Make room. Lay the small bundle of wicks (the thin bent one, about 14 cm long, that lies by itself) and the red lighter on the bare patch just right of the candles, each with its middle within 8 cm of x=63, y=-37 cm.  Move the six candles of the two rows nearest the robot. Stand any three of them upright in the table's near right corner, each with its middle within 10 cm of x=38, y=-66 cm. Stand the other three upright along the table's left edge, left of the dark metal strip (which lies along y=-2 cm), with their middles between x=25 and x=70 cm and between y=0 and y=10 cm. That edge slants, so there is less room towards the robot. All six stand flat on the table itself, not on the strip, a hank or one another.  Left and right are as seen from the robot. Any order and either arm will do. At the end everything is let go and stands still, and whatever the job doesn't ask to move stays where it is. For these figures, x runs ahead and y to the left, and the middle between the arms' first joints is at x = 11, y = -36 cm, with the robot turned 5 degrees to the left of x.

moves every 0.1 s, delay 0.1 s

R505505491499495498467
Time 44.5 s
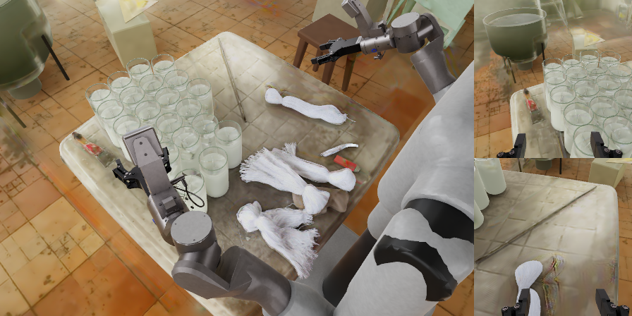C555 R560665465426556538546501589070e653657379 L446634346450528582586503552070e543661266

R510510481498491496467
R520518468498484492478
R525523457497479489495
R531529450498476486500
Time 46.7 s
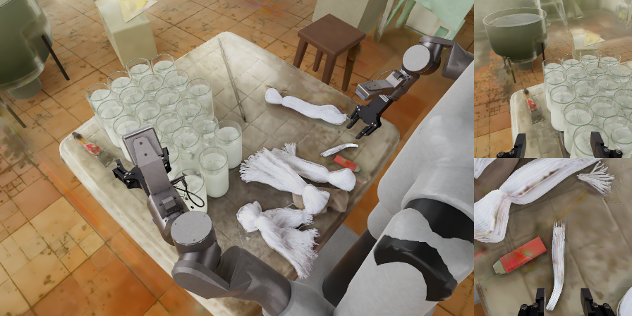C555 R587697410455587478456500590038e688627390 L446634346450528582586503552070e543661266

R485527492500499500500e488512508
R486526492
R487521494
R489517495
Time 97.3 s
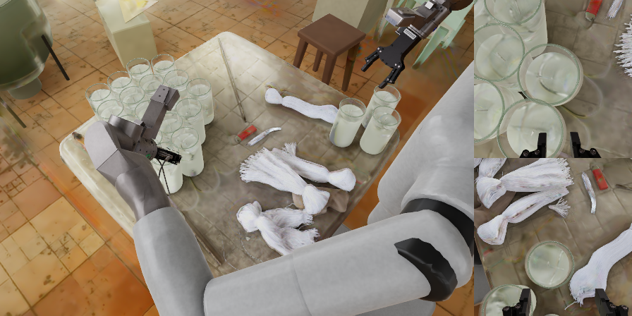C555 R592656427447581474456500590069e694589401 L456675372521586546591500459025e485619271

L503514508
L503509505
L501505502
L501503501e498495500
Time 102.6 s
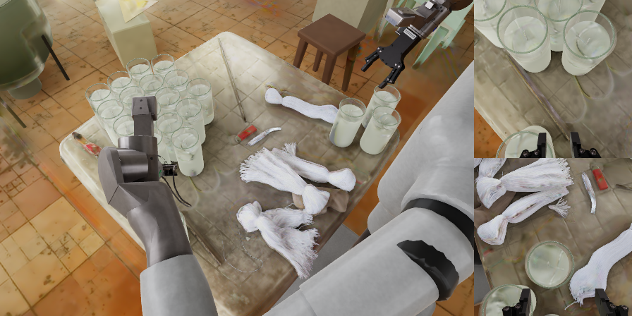C555 R592656427447581474456500590069e694589401 L454665357496587549600500508025e489612251

L535498562500517500500
L526498548501513500500
L520498536501509500500
L507499517500504501500
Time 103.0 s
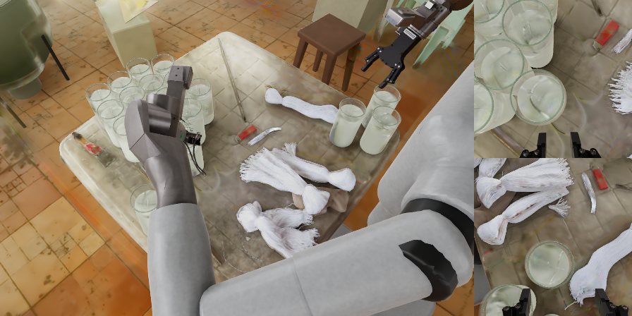C555 R592656427447581474456500590069e694589401 L467664378507587549599499487025e484615268

L504499507
hold
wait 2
L501510506
L502519512
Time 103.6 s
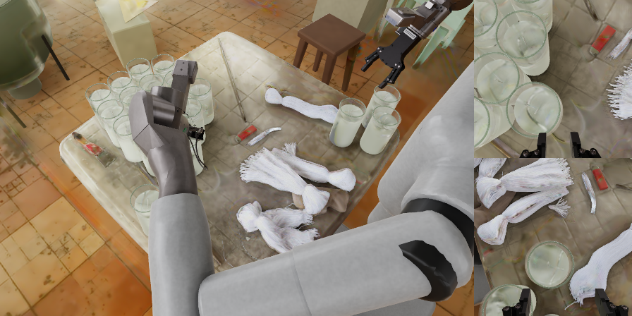C555 R592656427447581474456500590069e694589401 L468664382508587550599500484025e484615271

L504529515
L504532517
L504530514
L504525512
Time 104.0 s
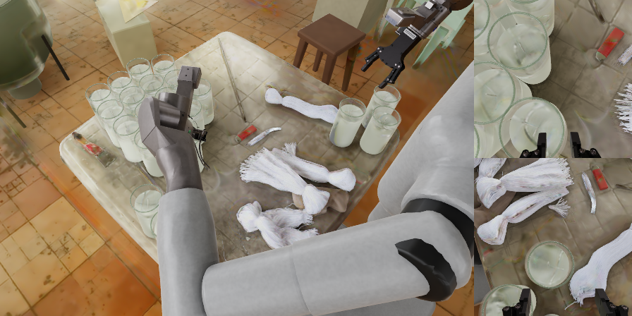C555 R592656427447581474456500590069e694589401 L469674388508586550599500484025e485619277

L502517508
L502511505
L500505502
L500503501
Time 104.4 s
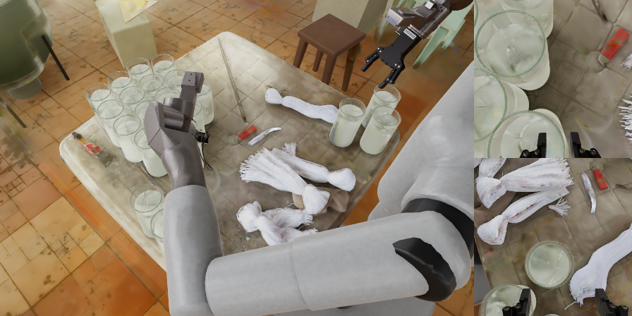C555 R592656427447581474456500590069e694589401 L469680391508587549599500484025e486622280

L500502501500500500475
L501502501500500500474
L501501500500500500485e498495500
Le498495500
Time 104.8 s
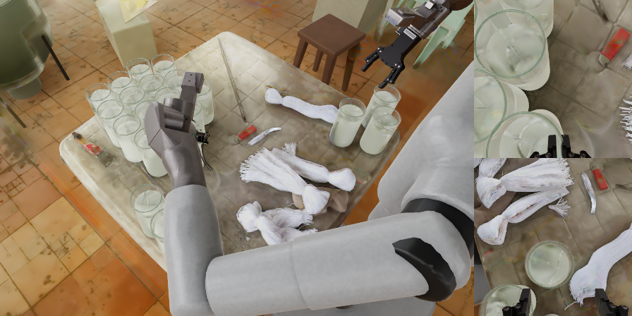C555 R592656427447581474456500590069e694589401 L469681391508587549599500484005e486622280

L501496496
L502490493
L504481490
L505473491
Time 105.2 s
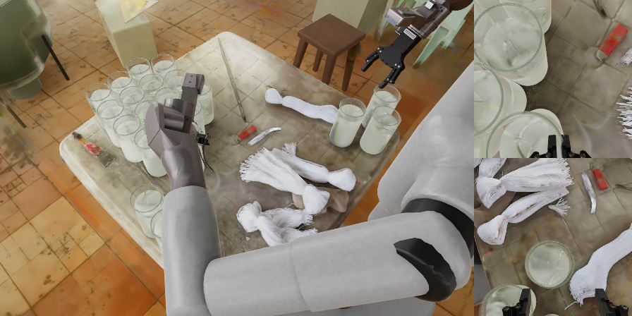C555 R592656427447581474456500590069e694589401 L470680388508587548599499484005e485620278

L502479496
L499487501
L499493503
L500494503
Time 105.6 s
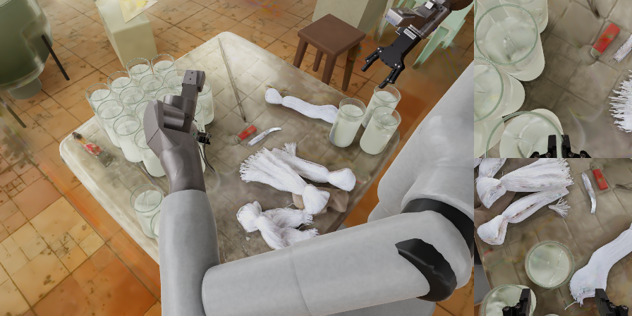C555 R592656427447581474456500590069e694589401 L471675386508587548599499484005e485619275

L500494503
L500494503
L499495503
L499497502
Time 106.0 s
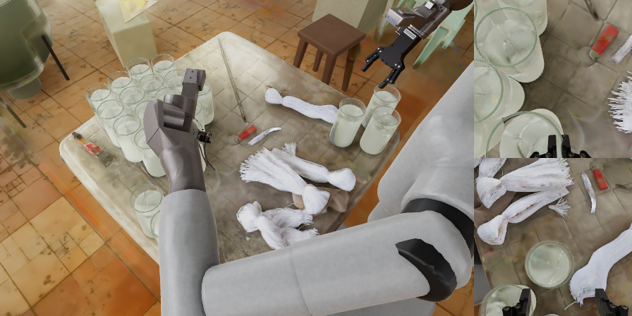C555 R592656427447581474456500590069e694589401 L471674386508587549599499484005e485619275

L500498501
hold
hold
hold
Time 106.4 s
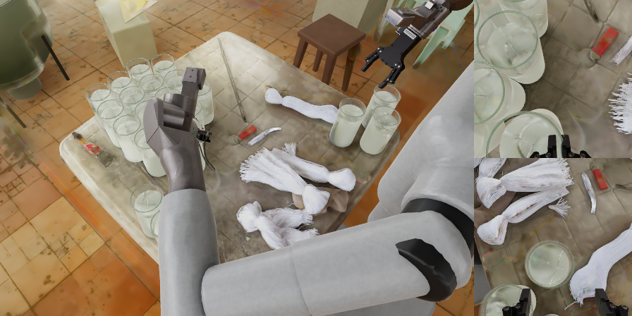C555 R592656427447581474456500590069e694589401 L471674387508587549599500484005e485618275

hold
L493500492500498500496
L486500483500495500496
L470502471499491500496
L462503464499488499496
L450503464500486500496
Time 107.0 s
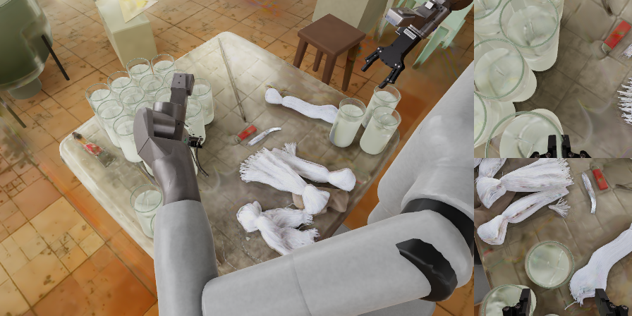C555 R592656427447581474456500590069e694589401 L464673379504587550600500492005e485618270

L443504466500485500496
L445504471499487500496
L450504476499488500496
L463508483500491500496
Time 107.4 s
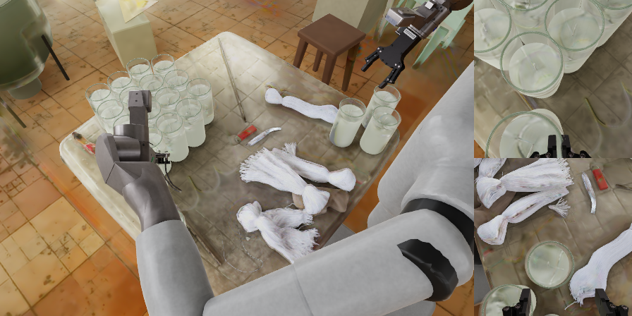C555 R592656427447581474456500590069e694589401 L443674367495587550599500511005e486616263

L471513487500493500496
L485517491499496499496
L494518496
L501514499499500499522
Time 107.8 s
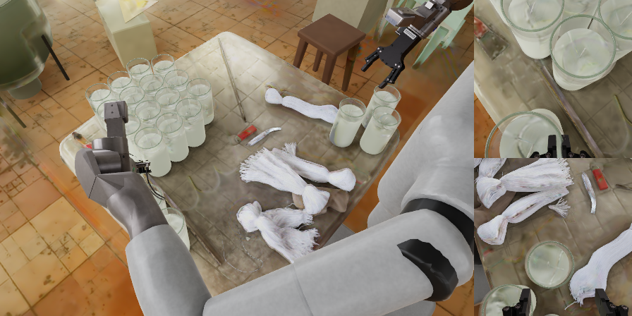C555 R592656427447581474456500590069e694589401 L433678363490586549598500519005e486616264

L502509499499500500522
L502506498499500499518
L503507497
L503507497
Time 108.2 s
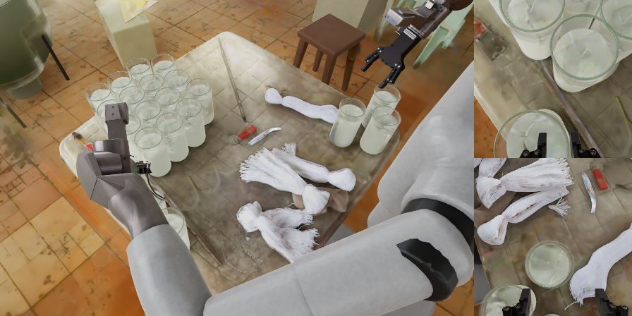C555 R592656427447581474456500590069e694589401 L432679364490586550598500519025e486617264

L502507497
L502506498
L502504498
L501502499
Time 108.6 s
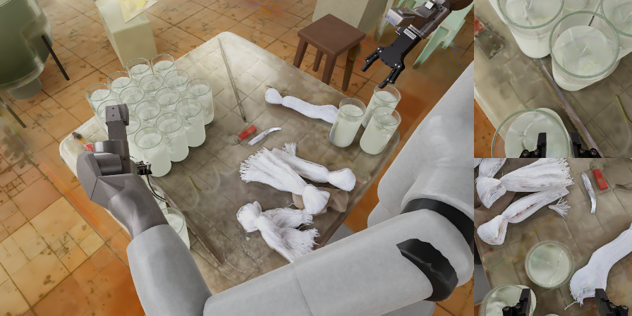C555 R592656427447581474456500590069e694589401 L433680363491587549598500519026e486617264

L501501499
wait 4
L500488500
L500476500
L497458496502500501540
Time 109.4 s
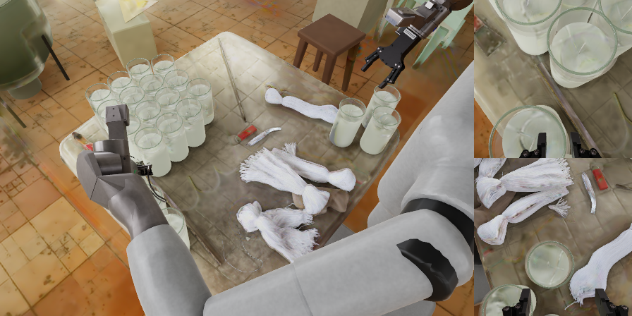C555 R592656427447581474456500590069e694589401 L434678363492587548598499519026e486616263

L496449490503500502540
L492450472505500502532
L491456458507500502513
L489469456506499502505
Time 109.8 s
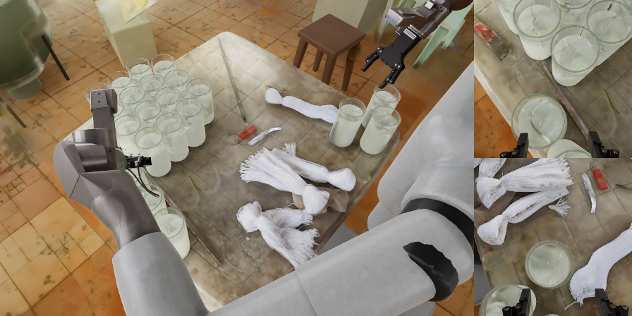C555 R592656427447581474456500590069e694589401 L432660355491584553598499518067e486609256

L493479464505499502500
L497490481
L497497492
hold
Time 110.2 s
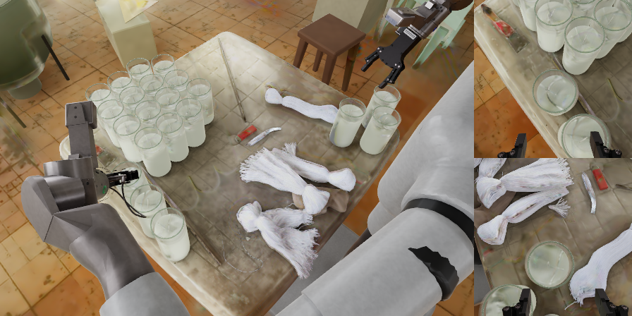C555 R592656427447581474456500590069e694589401 L430653344489581557598500519069e490603244

hold
hold
hold
hold
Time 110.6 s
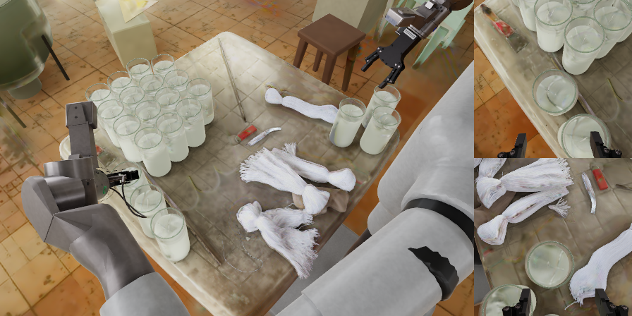C555 R592656427447581474456500590069e694589401 L430653344489581557598500519069e490603244

hold
hold
hold
hold
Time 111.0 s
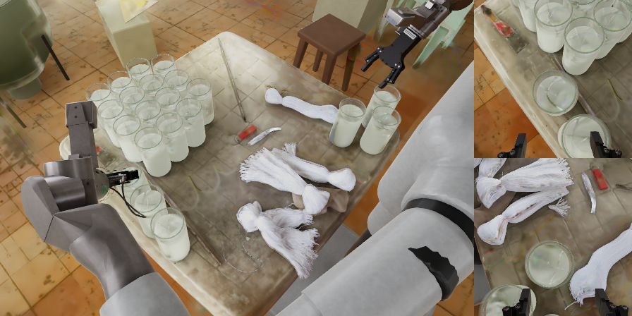C555 R592656427447581474456500590069e694589401 L430653344489581558598500519069e490603244

hold
hold
hold
hold
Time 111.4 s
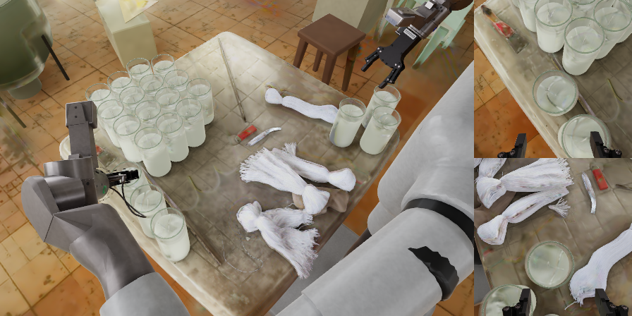C555 R592656427447581474456500590069e694589401 L430653344489581558598500519069e490603244

done
